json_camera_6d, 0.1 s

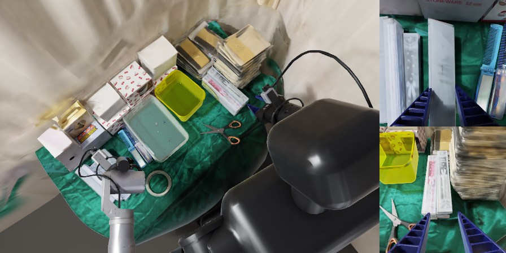R 238 -96 1071, -56 -39 73, 70 -69 17, 45. L -275 160 1096, -31 -5 95, 66 -73 18, 37. Camera 1145, 0 -25 -97
{"right": {"position": [0.238, -0.096, 1.071], "rotation": [-0.430, -0.609, -0.666, 0.705, -0.688, 0.174], "gripper": 0.045}, "left": {"position": [-0.275, 0.160, 1.096], "rotation": [-0.682, -0.684, -0.258, 0.661, -0.728, 0.181], "gripper": 0.037}}

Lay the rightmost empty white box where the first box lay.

{"right": {"position": [0.238, -0.096, 1.071], "rotation": [-0.429, -0.609, -0.667, 0.705, -0.688, 0.174], "gripper": 0.046}, "left": {"position": [-0.260, 0.156, 1.075], "rotation": [-0.607, -0.758, -0.238, 0.745, -0.647, 0.161], "gripper": 0.026}}
